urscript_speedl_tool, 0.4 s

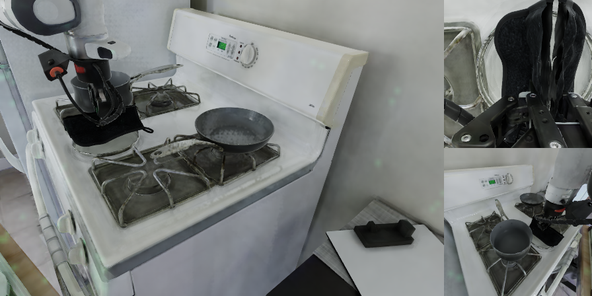R -288 351 637, 1 100 -2, -54 2 84, 22. Camera 420, 3 55 84, 100 -6 0

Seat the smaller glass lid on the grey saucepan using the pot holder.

speedl(in_tool([0.000, 0.001, 0.003, -0.01, -0.01, 0.00]), a=5)
rq_move(255)
